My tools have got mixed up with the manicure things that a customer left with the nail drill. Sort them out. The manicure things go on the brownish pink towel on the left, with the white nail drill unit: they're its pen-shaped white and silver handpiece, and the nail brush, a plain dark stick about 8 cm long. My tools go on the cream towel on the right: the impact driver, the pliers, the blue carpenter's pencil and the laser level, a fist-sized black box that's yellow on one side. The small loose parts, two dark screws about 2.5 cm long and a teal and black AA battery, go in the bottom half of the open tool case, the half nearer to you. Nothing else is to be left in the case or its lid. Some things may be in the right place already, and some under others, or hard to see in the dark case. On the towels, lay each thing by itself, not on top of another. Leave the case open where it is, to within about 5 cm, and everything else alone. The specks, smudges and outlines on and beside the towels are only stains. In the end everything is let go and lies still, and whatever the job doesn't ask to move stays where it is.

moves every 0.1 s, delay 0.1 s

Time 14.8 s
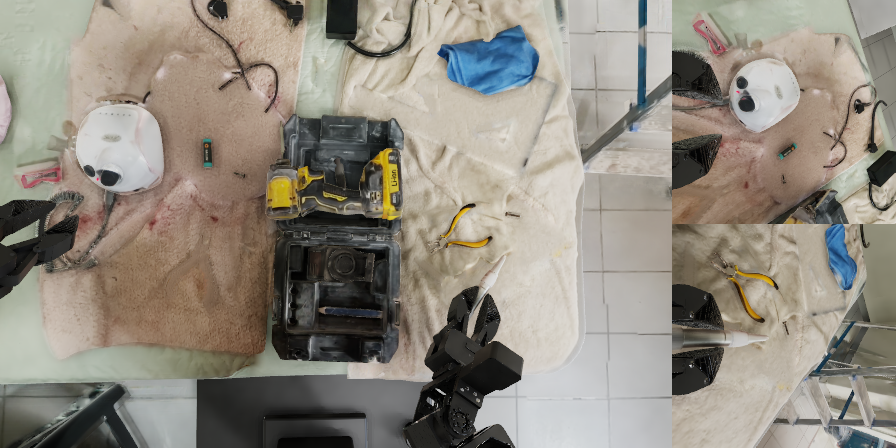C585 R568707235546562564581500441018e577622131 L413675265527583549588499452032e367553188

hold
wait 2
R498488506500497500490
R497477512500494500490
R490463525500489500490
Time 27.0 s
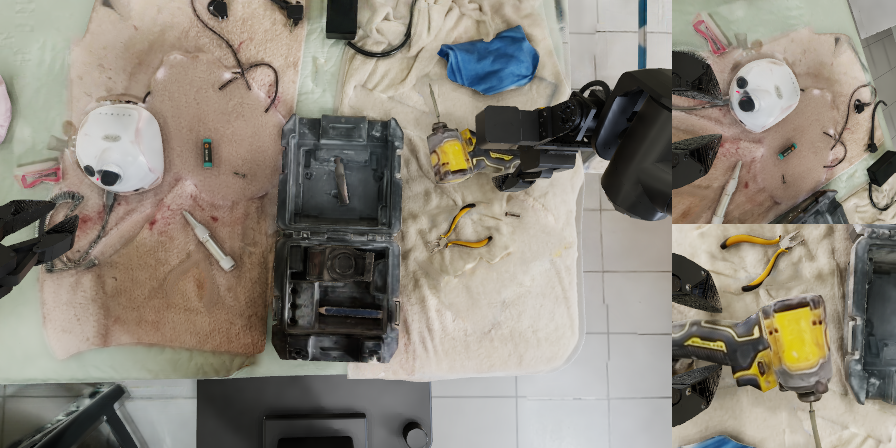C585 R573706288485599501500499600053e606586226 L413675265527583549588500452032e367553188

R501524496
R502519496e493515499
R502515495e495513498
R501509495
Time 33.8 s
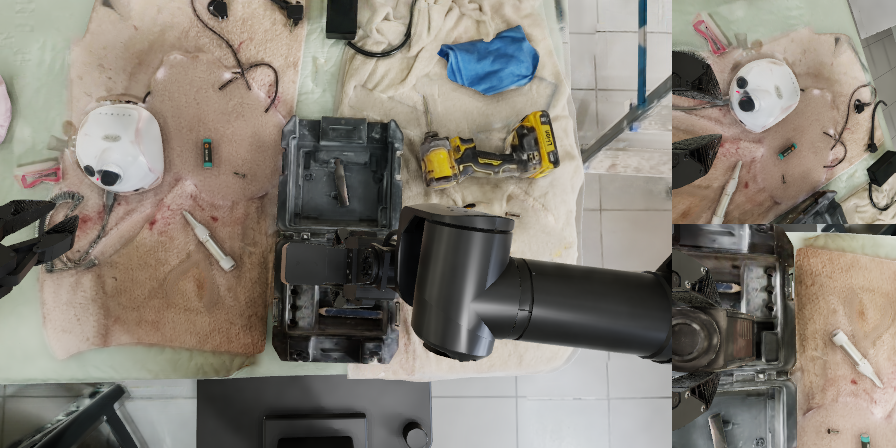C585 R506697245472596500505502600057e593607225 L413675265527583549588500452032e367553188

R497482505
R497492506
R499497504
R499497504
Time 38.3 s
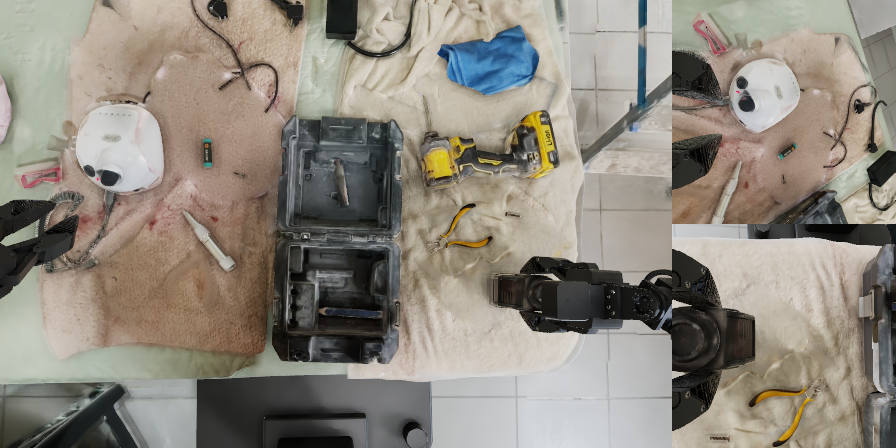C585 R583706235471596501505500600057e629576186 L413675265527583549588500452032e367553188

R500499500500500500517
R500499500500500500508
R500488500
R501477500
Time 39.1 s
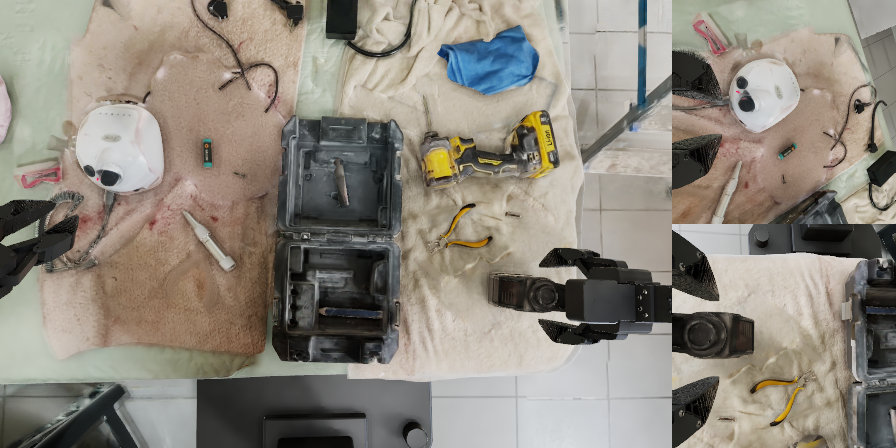C585 R584691235471596501505501600076e630569179 L413675265527583549588500452032e367553188

R504494565501505495460
R508509565501506494478
R505528550500505494490
R505540536499504495500
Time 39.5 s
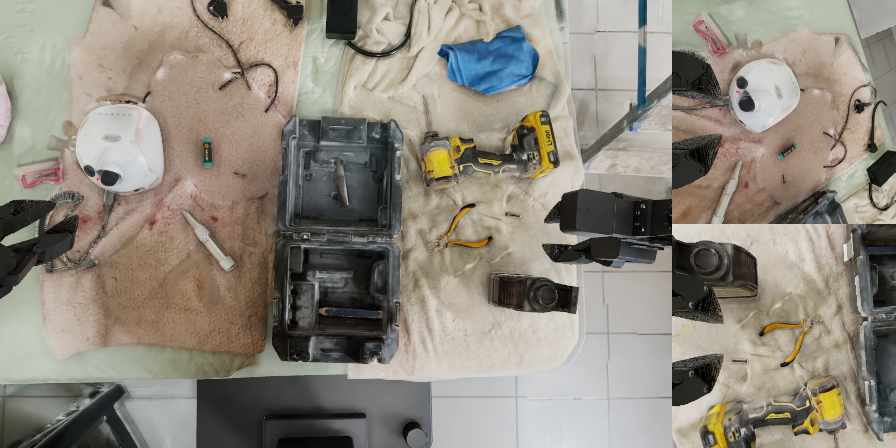C585 R587689261480598503514500599029e627576193 L413675265527583549588500452032e367553188

R504540516499503496500
R503533504499502497500e489523510
R502518498e495515502
R500507497
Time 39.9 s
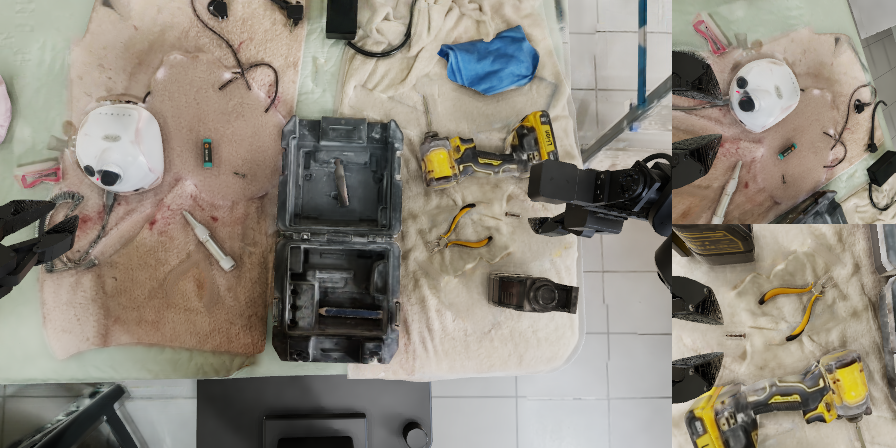C585 R587702268485599503517500599028e622585203 L413675265527583549588500452032e367553188

R502501500
R501501499
R501501499
hold
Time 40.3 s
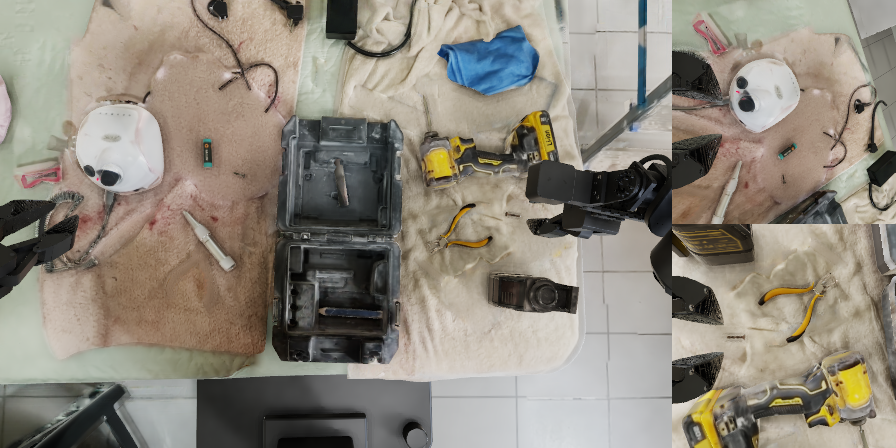C585 R588703268485599503517500598028e621587203 L413675265527583549588500452032e367553188

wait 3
R497510500
R495519500
R495524498
R499526498
R501523498
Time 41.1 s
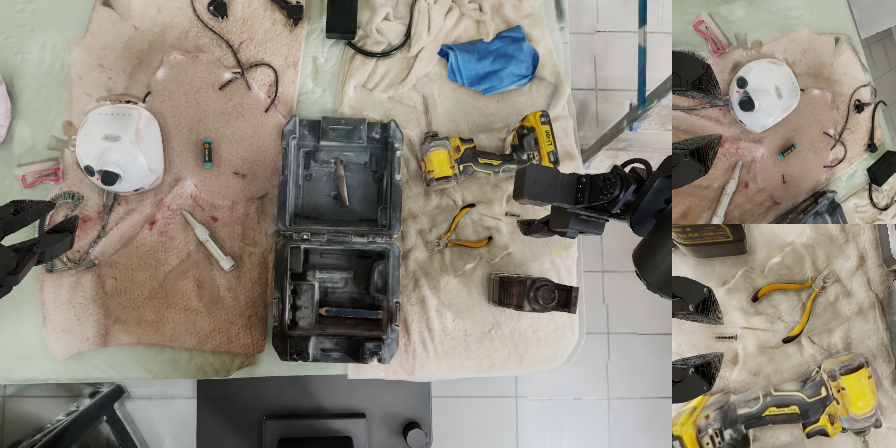C585 R586710268485599503517500598028e619590205 L413675265527583549588500452032e367553188

R501520498
R501514499
R500510499
R501505500500501500472
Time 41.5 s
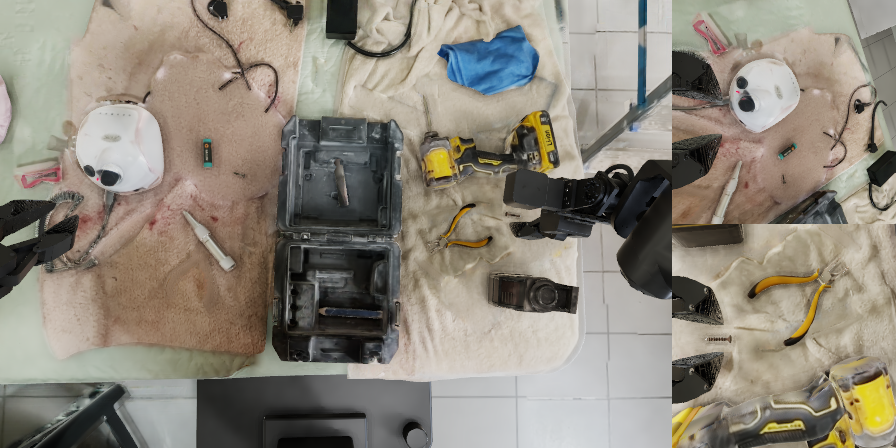C585 R586717268485599502517500598027e617594207 L413675265527583549588500452032e367553188

R501504499500501500472
R500502496500500500482
R500502495499500500495
R500502495499500500495
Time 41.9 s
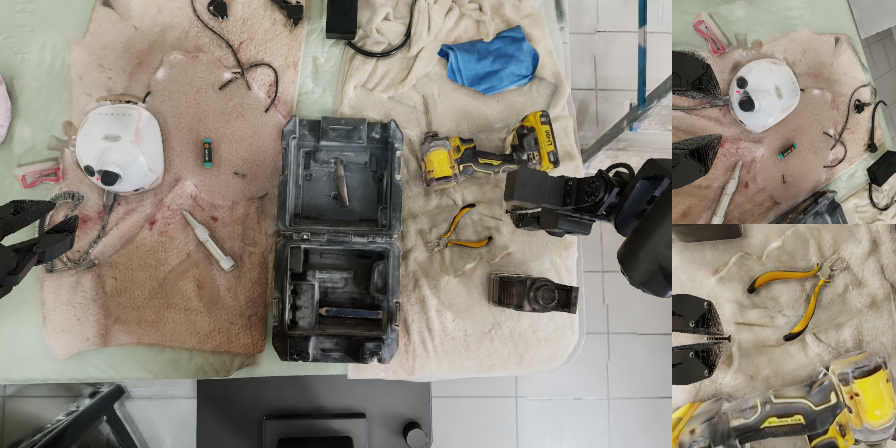C585 R586717269485599503518499598005e617594207 L413675265527583549588500452032e367553188

R500502496499500500495
R500493496
R501484496
R501475500
R501472503
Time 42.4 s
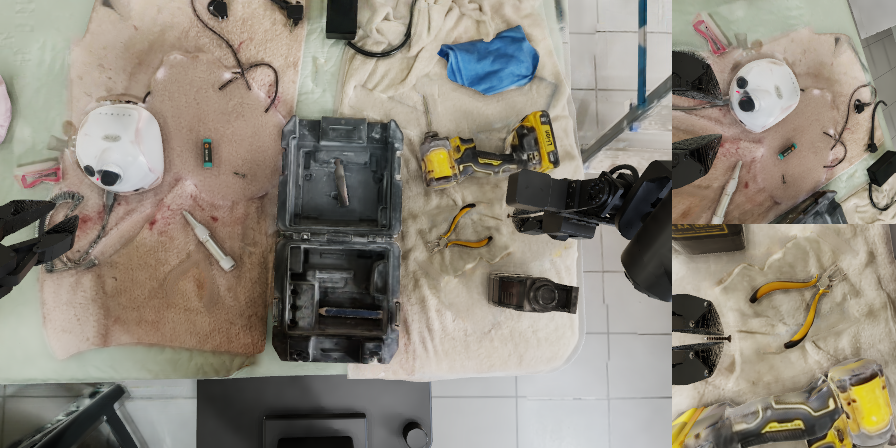C585 R586714267485599502518501598005e618592206 L413675265527583549588500452032e367553188

R499482503
R500493503
R500498500
hold
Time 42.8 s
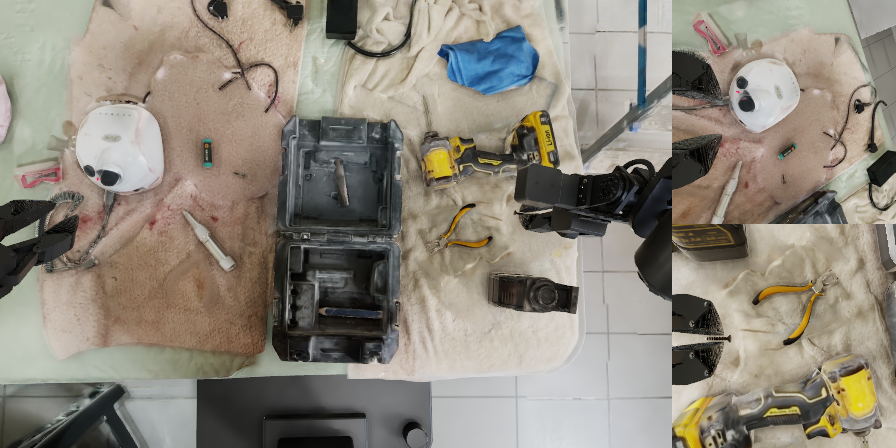C585 R586708267485599502518500598005e620589204 L413675265527583549588500452032e367553188

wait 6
R495488498
R490476496500499500495
R469472491501497500495
R451474484501496500495
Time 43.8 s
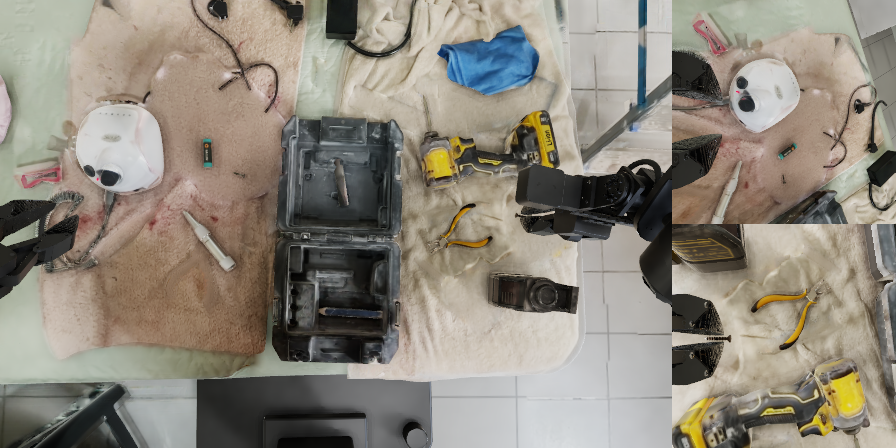C585 R584702265486599502518500598005e621587203 L413675265527583549588500452032e367553188

R434483477500494502495
R432491476501494502495
R429497474500494502495
R430499472499494501495e476533517
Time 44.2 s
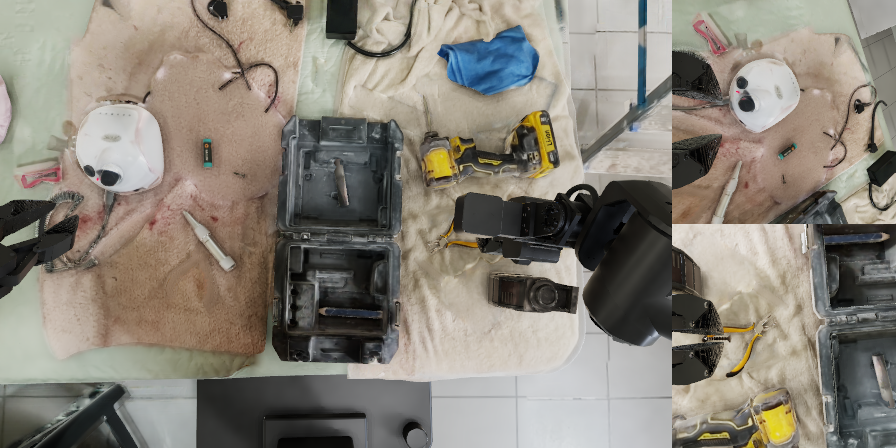C585 R560696257486599502512500599005e618590207 L413675265527583549588500452032e367553188

R429501472500493501495e470538517
R428504470500494502495
R434509473499495502495
R439513475499495502495
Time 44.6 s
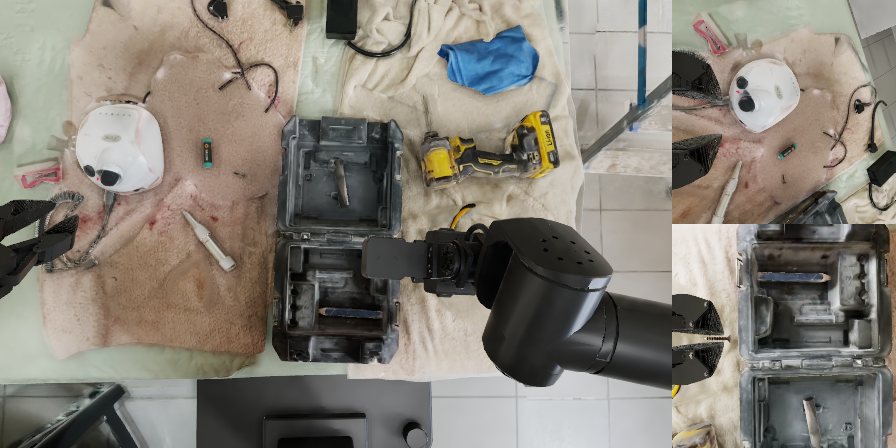C585 R534697246486599501505499600005e606603214 L413675265527583549588500452032e367553188

R454523480499496501495
R465530484
R483532490
R491530493500499500495
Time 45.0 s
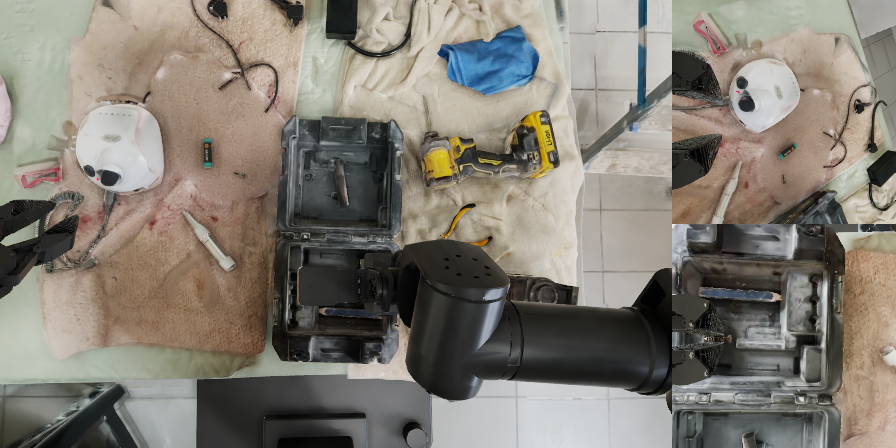C585 R516706240485599500500500600005e593614217 L413675265527583549588500452032e367553188

R500524498
R499517497
R499509499
R498504498
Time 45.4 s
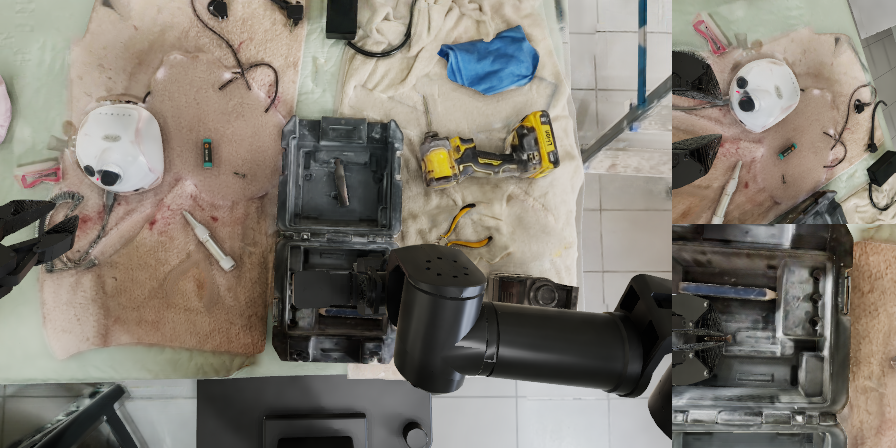C585 R516714239485599500500500600005e591617216 L413675265527583549588500452032e367553188

R498501500
R498501500
R498501499
hold
hold
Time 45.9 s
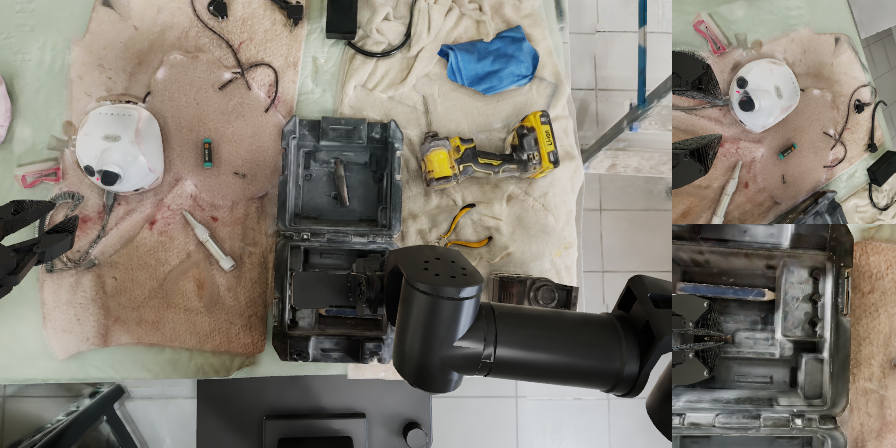C585 R515715239485599500500500600005e590617216 L413675265527583549588500452032e367553188

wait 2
R500500500500500500514
R500500500500500500511
R500487500499500500508
R500474500498500500500
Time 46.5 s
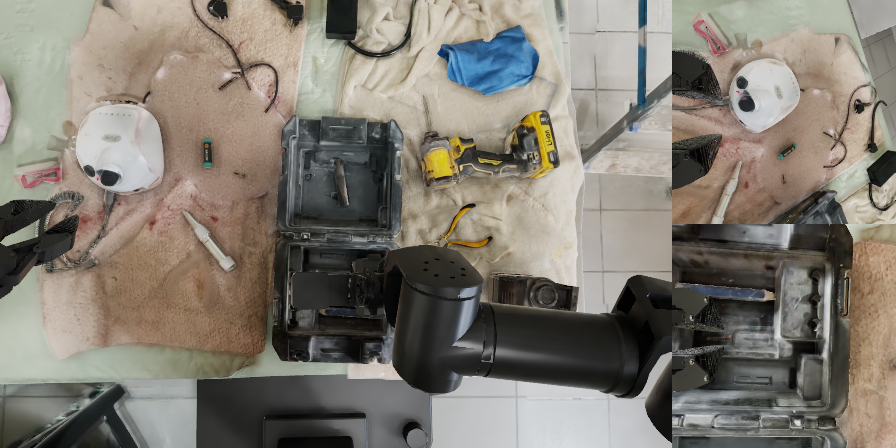C585 R515715239485599500499500600013e590617216 L413675265527583549588500452032e367553188

R490468489488499501500
R483469475477498501500
R480480477481498500508
R484492482487499499508
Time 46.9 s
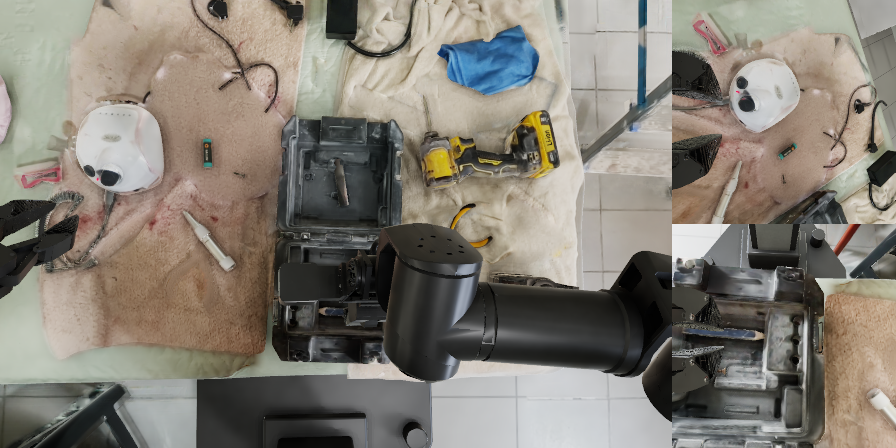C585 R511703230485596478497522597016e587614222 L413675265527583549588500452032e367553188

R492498486493500500506
R499500498
hold
hold
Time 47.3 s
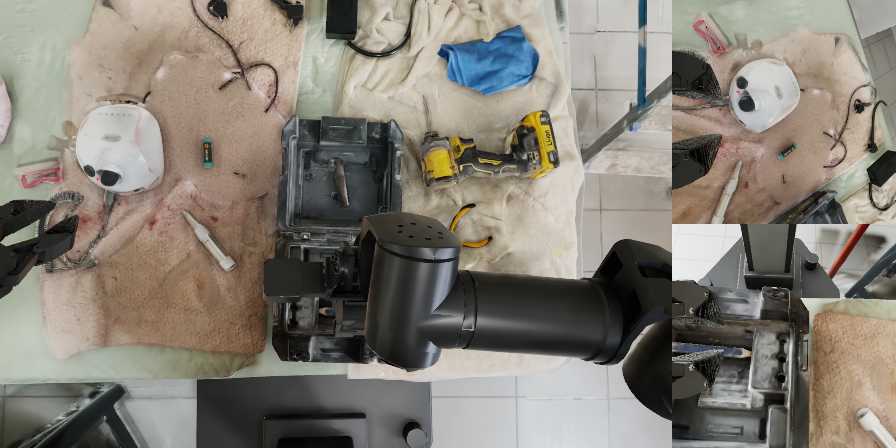C585 R507702226485594469497530595022e583614224 L413675265527583549588500452032e367553188

hold
R499509501
R497518501
R498525499
R499526498
R501523498
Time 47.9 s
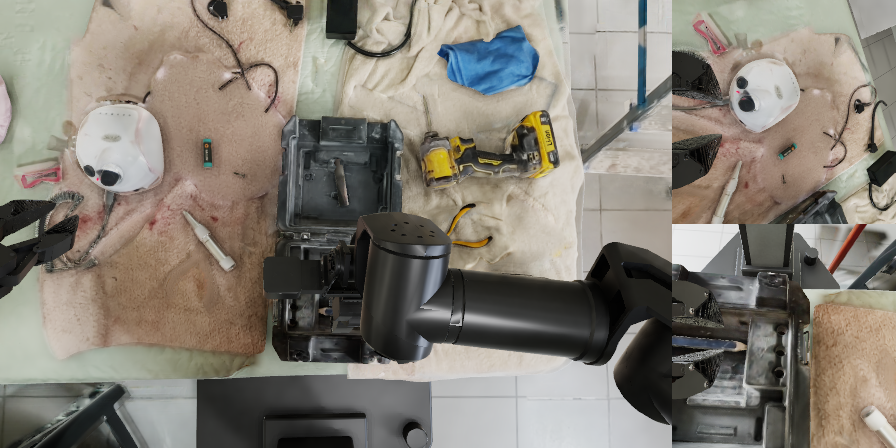C585 R506710226485594470497530595022e582616223 L413675265527583549588500452032e367553188

R501519498
R500513499
R500508499
R499504500500500500477
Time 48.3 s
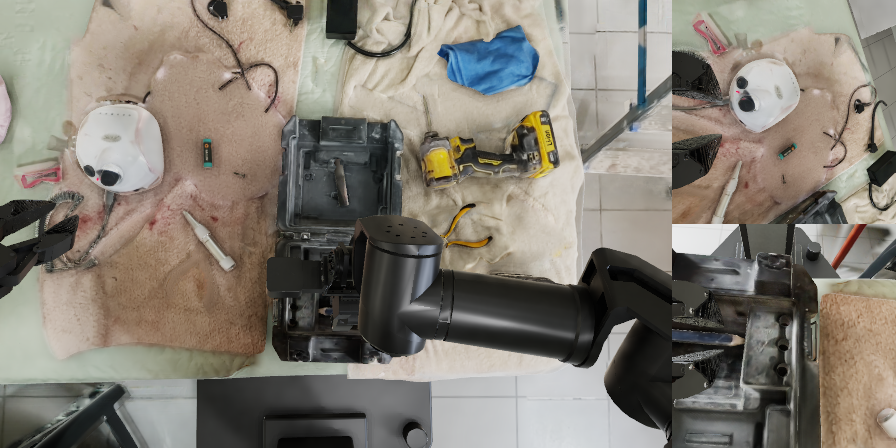C585 R507716226485594469497531595022e580618222 L413675265527583549588500452032e367553188

R499502500500500500477
R499501499499499500485
R499502499500499500487
R500489500500500500487
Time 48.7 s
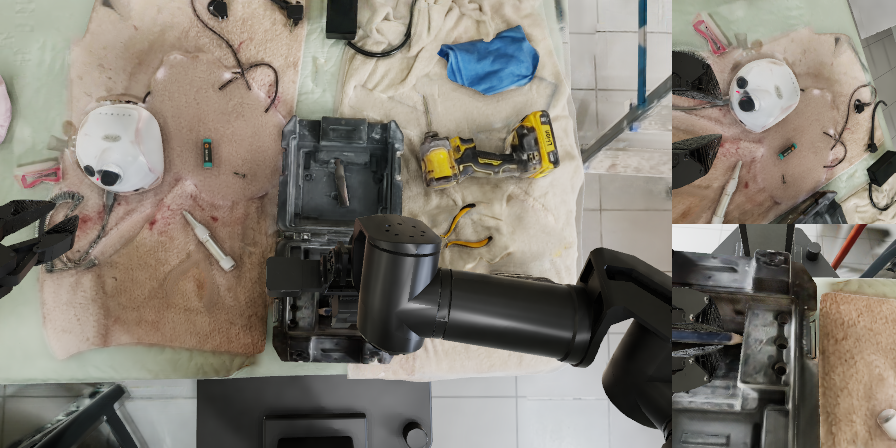C585 R507717226485594469497531595014e580618222 L413675265527583549588500452032e367553188

R500476500500500500487
R499465502
R498462503
R498477503
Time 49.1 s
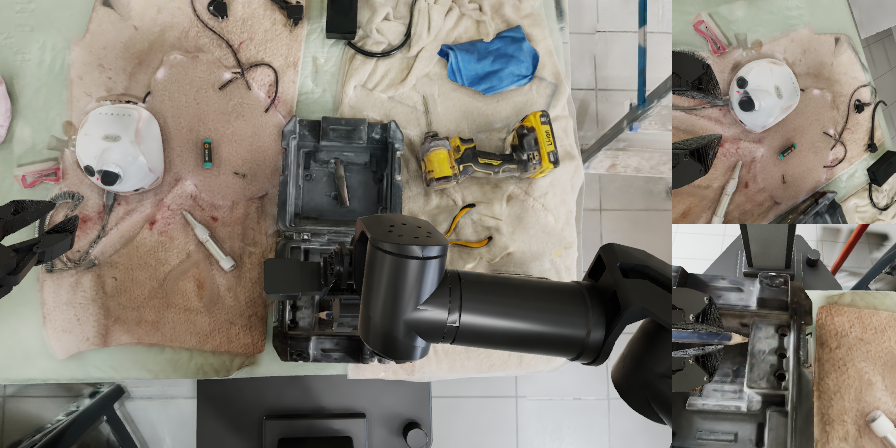C585 R507708225485594469497531595014e581616223 L413675265527583549588500452032e367553188

R498492502
hold
hold
R506489499501500500490
R511479499503500500490
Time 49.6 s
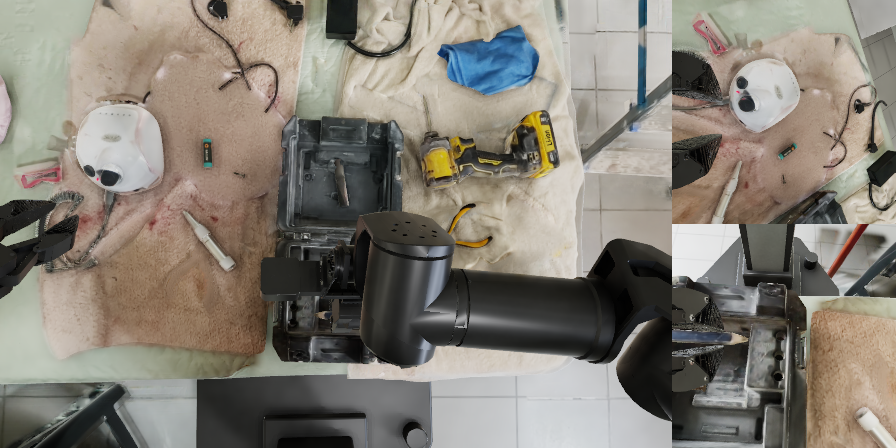C585 R507703226485594469497531595014e584614224 L413675265527583549588500452032e367553188

R529480497507500500490
R545484493509500500490
R558495487510500500490
R560502486512500500490
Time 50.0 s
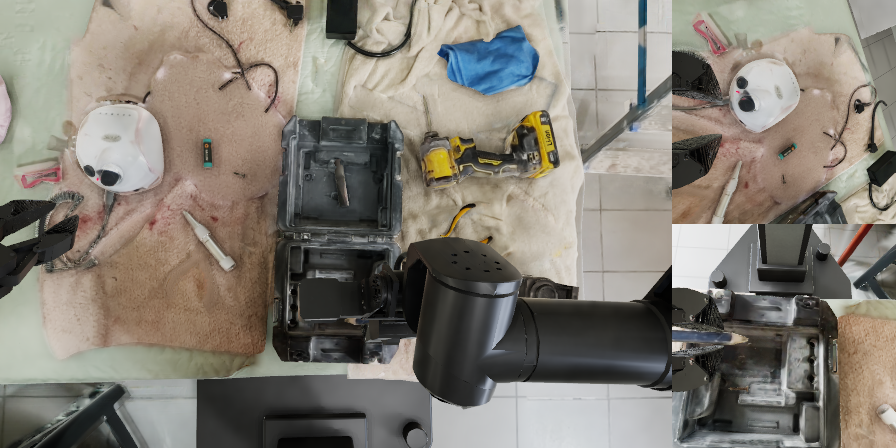C585 R521697225485597480497520598014e597610218 L413675265527583549588500452032e367553188

R557513484510500499490
R548519484508499500490
R535527488506500500490
R525532489504500499490
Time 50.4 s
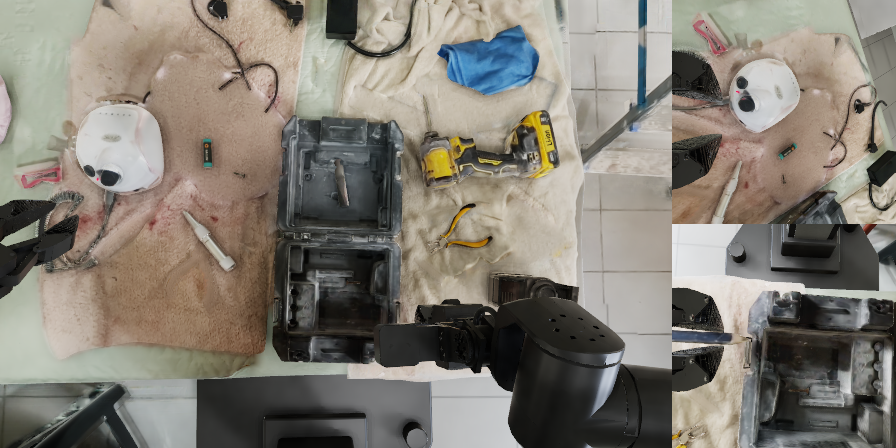C585 R541702221484599496497504600013e615601202 L413675265527583549588500452032e367553188

R513531493
R507527495501501499490
R501520499
R500515497
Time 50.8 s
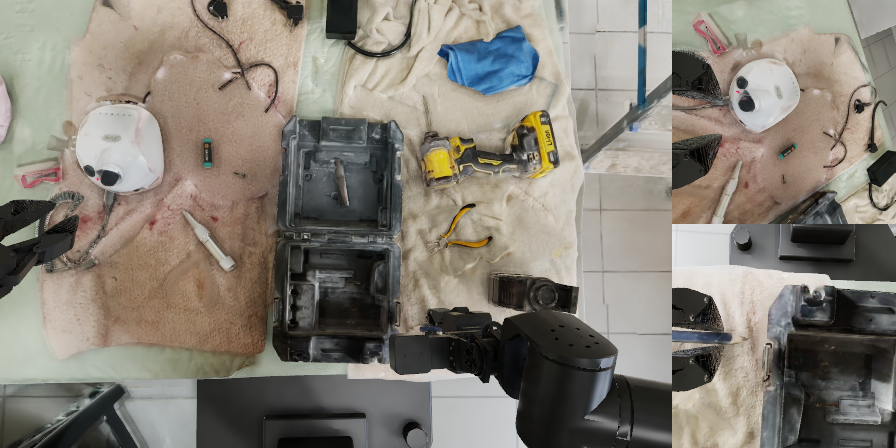C585 R546713219485599500497500600013e617601198 L413675265527583549588500452032e367553188

R500507499
R499503499
hold
hold
